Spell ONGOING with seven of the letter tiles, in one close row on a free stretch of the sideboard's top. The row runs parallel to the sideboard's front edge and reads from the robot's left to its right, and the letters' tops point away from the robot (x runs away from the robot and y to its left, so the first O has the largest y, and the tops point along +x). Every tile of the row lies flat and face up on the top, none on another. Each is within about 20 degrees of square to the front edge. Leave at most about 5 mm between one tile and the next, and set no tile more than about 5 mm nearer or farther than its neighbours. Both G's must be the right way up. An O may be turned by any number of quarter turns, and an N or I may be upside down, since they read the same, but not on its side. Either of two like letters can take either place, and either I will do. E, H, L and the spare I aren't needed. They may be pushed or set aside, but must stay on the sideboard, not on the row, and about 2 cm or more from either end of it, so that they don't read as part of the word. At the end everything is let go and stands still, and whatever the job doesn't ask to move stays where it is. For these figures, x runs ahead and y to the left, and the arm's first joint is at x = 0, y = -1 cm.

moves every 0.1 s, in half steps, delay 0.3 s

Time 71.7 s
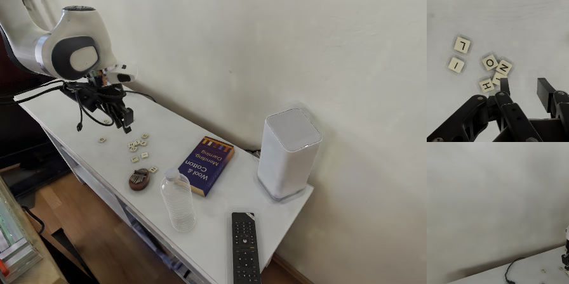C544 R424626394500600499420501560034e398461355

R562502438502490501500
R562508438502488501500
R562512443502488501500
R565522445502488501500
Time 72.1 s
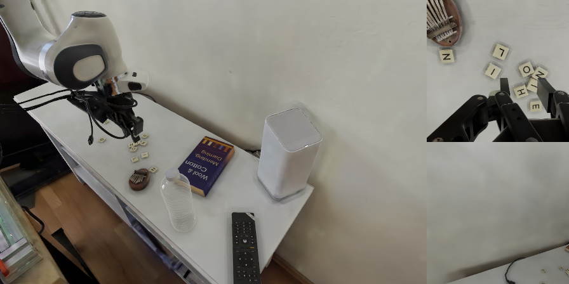C544 R435626382500600499419501559034e403461348

R565528449502490501500
R562532459502490501500
R550542471502490501500
R542548482502490501500
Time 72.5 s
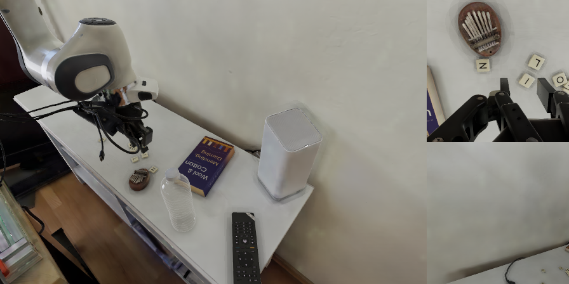C544 R442627373500600499418501557034e407462343

R533552491502490501500
R528548495503490499500
R524538497503490499500
R521532500501492498500
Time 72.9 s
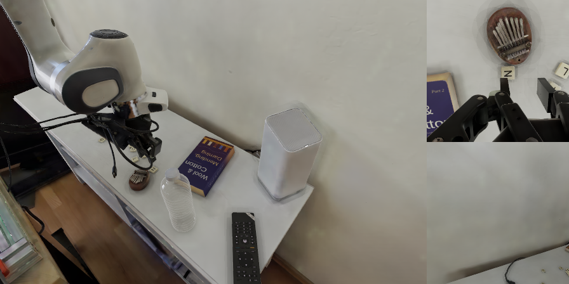C544 R448632366500600499417500556034e413466340

R520528502500492500500
R519528503500492500500
R516528504500492500500
R514530503501492498500
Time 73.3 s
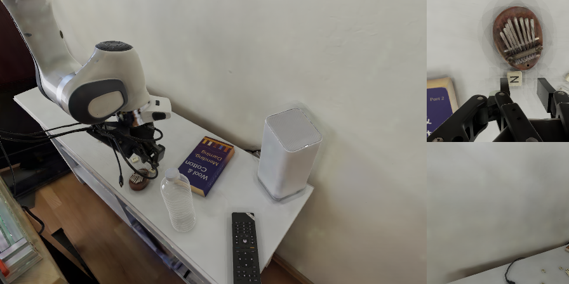C544 R449636365499600500417500555034e416469341

R512530502501494498500
R512524502501494498500
R513518505498494499500
R515514506498492499500
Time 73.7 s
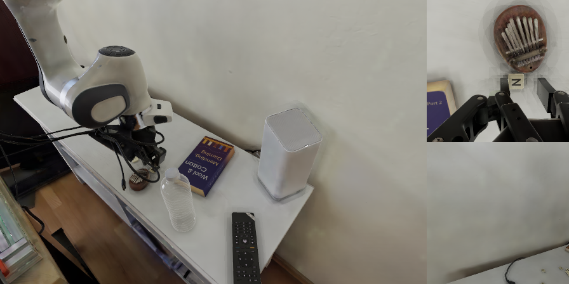C544 R449638365499600500417499555034e417471341

R515510506499492497500
R514510503499494497500
R514508503498494499500
R511508504
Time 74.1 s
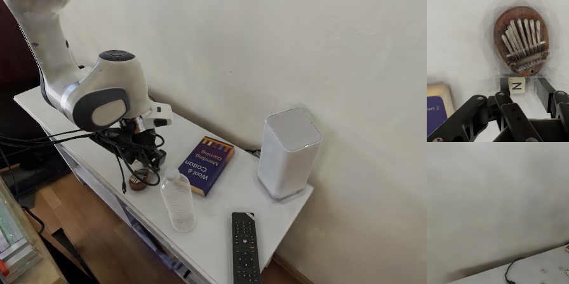C544 R449639365499600500416499555034e418473342

R508506502
R504506500
hold
hold
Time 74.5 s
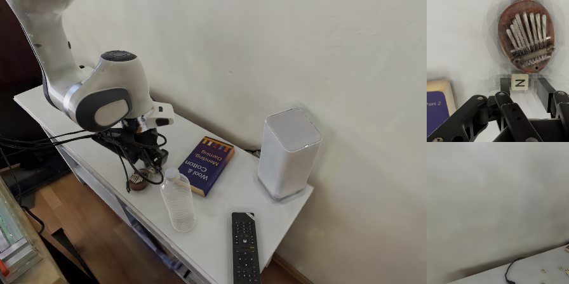C544 R450640366500600500415500553034e418474343

R497498496
R497496496
R497496498
R497496498
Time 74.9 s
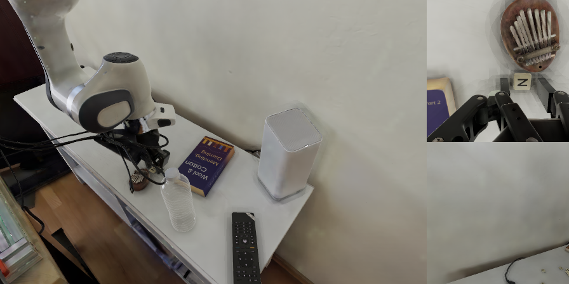C544 R451641366500600500415500553034e419474343

R497496498
R497496498
R498496499
R498496499
R498496499
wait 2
R499496502503500499466
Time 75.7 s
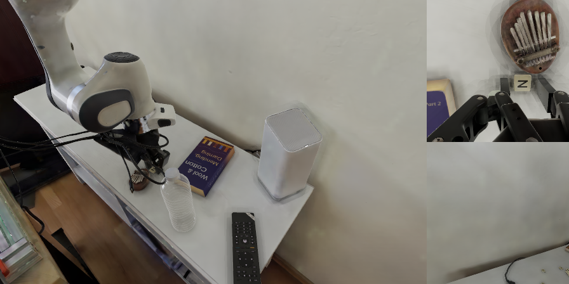C544 R450641366500600499415500553034e419474343

R499496502503500499466
R497498501503500499469
R497498501502500501479
R496500500502500501483
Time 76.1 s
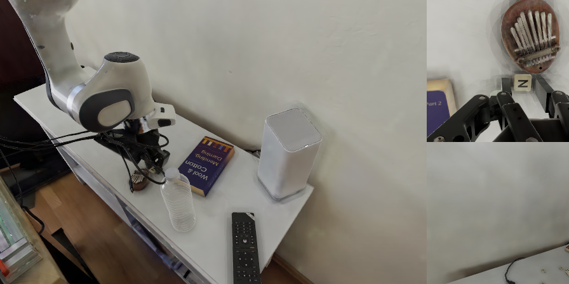C544 R451641366500600499415500553026e419474343

R497498501502500501483
R497498501502500501483
hold
hold
hold
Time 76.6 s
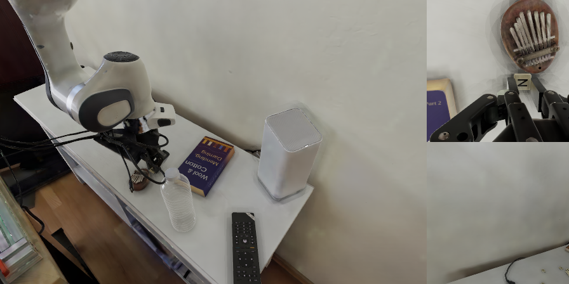C544 R450641366500600499415500553017e419474343

hold
R500474500
R500450500
R490434510500516500490
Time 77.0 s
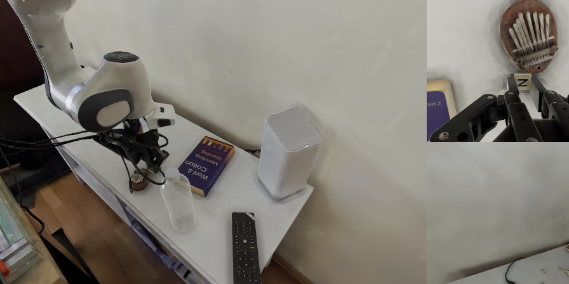C544 R450641366499600500415499553017e419473342

R478426520498532499490
R456438538498548499490
R438450555497556501490
R444470547496544503490
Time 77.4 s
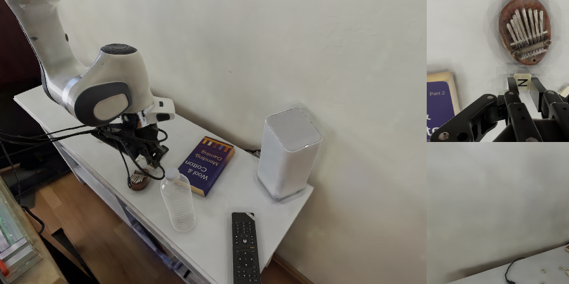C544 R450635367500600501416499554017e416470340

R440480554496546503490
R442484555497550501490
R457490540497542501490
R451490546497544501490
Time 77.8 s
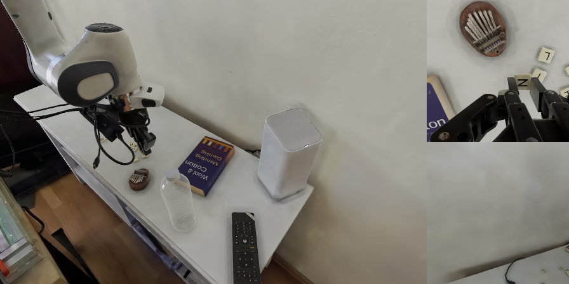C544 R444628374500600501429499570017e409463343

R450490550497550501490
R463492539496542500490
R456494546497544498490
R451494551497550498490
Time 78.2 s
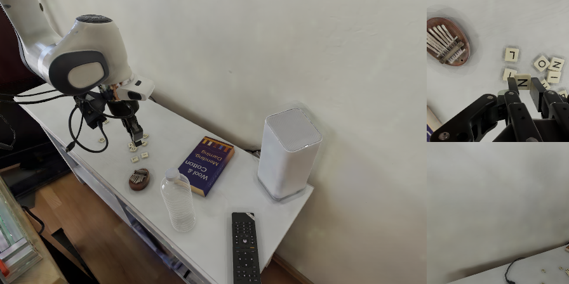C544 R435626382499600501446499584017e403461348

R442498559497558501490
R435500567498560499490
R432504570498562499490
R433506571498562499490
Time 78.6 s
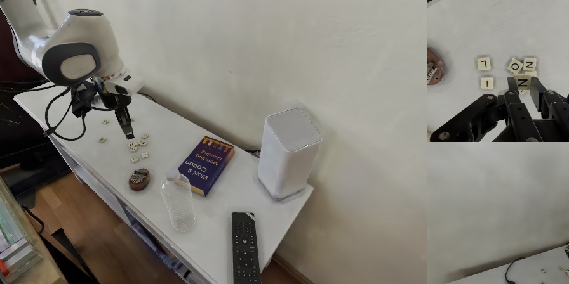C544 R428625390500600501464499593017e397460354

R457506549497546498490
R460512551497546498490
R462516557498552499490
R474518547498542499490
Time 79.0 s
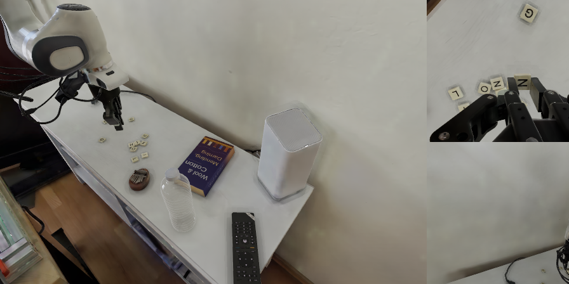C544 R416625400499600501489499599017e390460360

R465526554497544501490
R458534559496550500490
R470534550496542500490
R464540556496546500490
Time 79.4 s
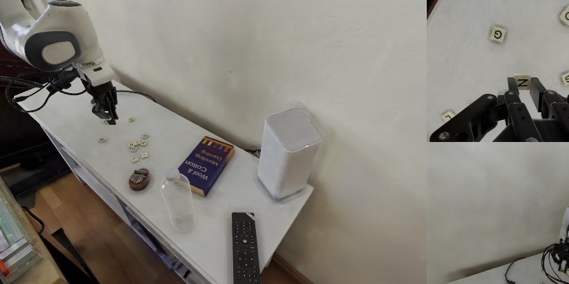C544 R410625406500600502507498600017e385461365

R464544556496550500490
R476540544496542500490
R481552538497542498490
R488558530497544498490
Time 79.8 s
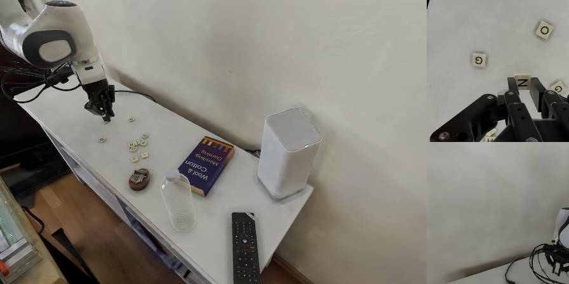C544 R404627412500600501527499596017e380463369

R494558527498542499490
R502554522498546499490
R505550519499554497490
R504546518499542497490
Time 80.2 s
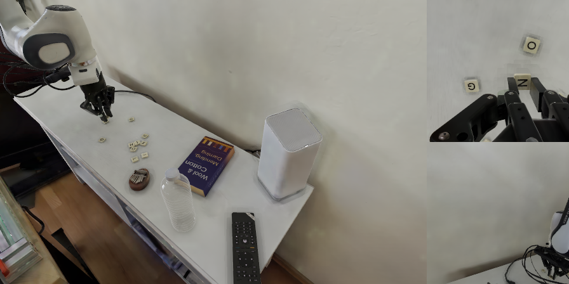C544 R400631416499600500541500591017e378466374

R502544517500528496490
R500538516500518496490
R499534518500514496490
R497532519502512497490
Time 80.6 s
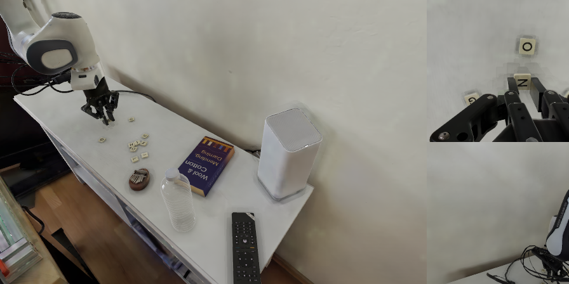C544 R400635416498600499557501582017e378470377

R493528521502510497490
R489526524502510497490
R493524521501510498490
R496522520500510496490
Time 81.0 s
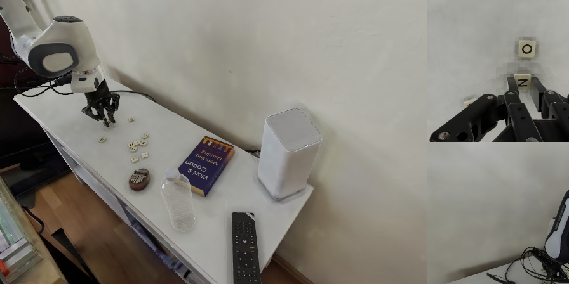C544 R400637417499600499560501580017e378472379

R497522517500510496490
R498520515500508496490
R499520513499508497490
R502520513500508496490
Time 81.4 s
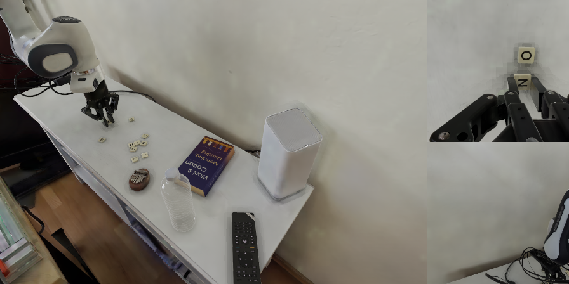C544 R399638418499600500560501580017e377472379

R503518511499508497490
R502516508
R502510505
R503502504
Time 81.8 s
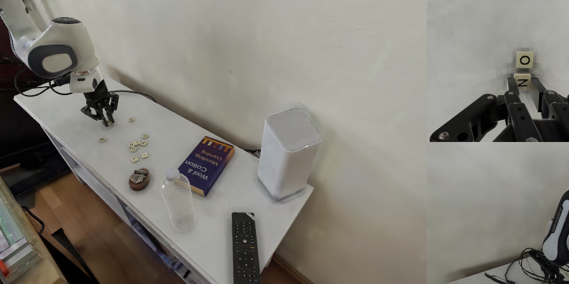C544 R398639419499600500562501579017e376473380

R501496503
hold
R497498498
R497498498
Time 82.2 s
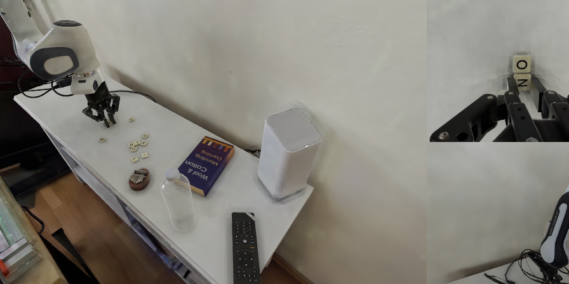C544 R398641420500600499563500578018e375475382

R497498498
R497496498
R497496498
R497496498
R497496498
R497496498
R497496498
R497496498
R497496498
R497496498
R498496499
R498496499
R498496499
R498496499
R498498499
R497498496
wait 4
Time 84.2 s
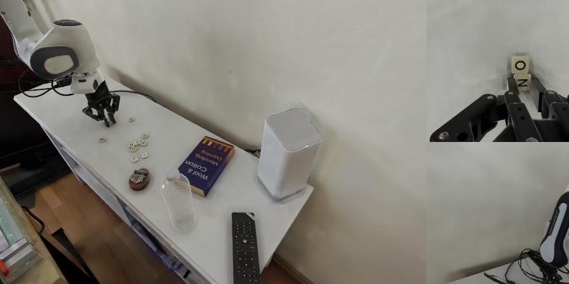C544 R398640420500600499563501578018e375475382

hold
hold
R502500501500500500517
R502500501500500500517
R502500501500500500517
